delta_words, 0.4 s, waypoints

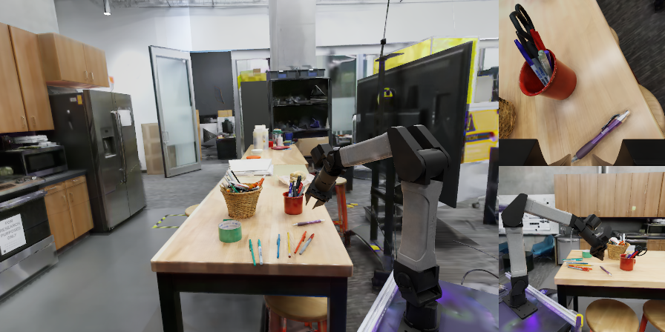R 210 338 945, -10 69 72, 82 47 -33, 23. Camera 425, -1 19 98, 100 4 0

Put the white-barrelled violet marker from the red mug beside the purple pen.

R right 29 up 23 away 77 tipaway 29 cw 5 tipright 3 close 1
